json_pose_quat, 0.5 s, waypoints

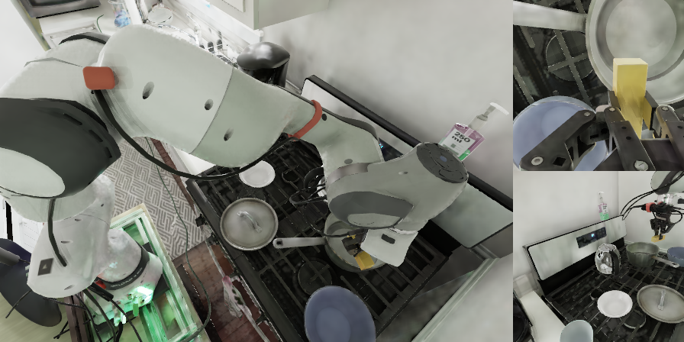R 508 -351 206, 4 2 -100, 94 -34 3, 27. Camera 173 -386 793, 36 51 -78, 82 -57 0
{"arm": {"position": [0.508, -0.351, 0.206], "rotation": [0.005, 0.817, 0.576, 0.020], "gripper": 0.027}}

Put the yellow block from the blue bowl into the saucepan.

{"arm": {"position": [0.580, -0.314, 0.118], "rotation": [0.001, 0.827, 0.563, -0.001], "gripper": 0.000}}
